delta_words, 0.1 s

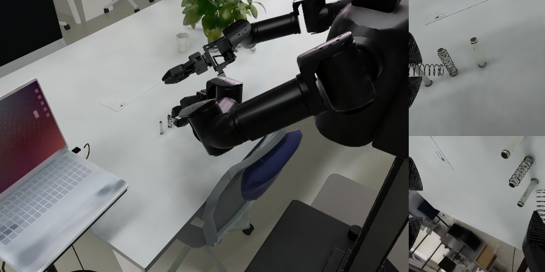R -144 784 1219, -89 38 -25, -16 -76 -63, 32. L -107 866 1081, -50 73 47, 31 65 -69, 15. Camera 945, 0 66 75, 100 0 0

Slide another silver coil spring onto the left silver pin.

R right 0 tipaway 0 open 1 L left 9 up 7 away 4 tipnear 7 cw 8 tipleft 8 close 3
